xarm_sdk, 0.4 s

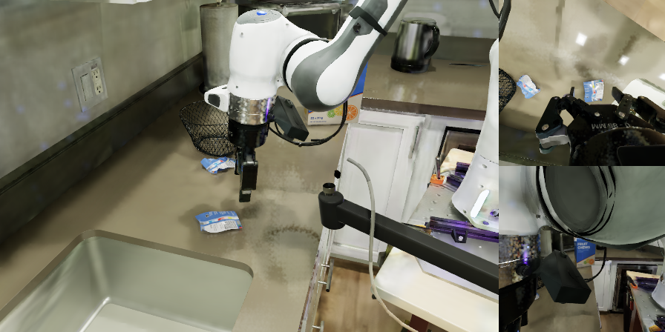R 418 384 80, 10 2 -99, -69 72 -6, 87. Camera 5 924 540, 50 -69 -52, -81 -59 0
arm.set_servo_cartesian([417.8, 384.0, 79.7, -176.6, 4.8, -136.0])
arm.set_gripper_position(846)

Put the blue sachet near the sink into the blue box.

arm.set_servo_cartesian([435.8, 416.0, 57.8, -180.4, 8.1, -130.7])
arm.set_gripper_position(847)
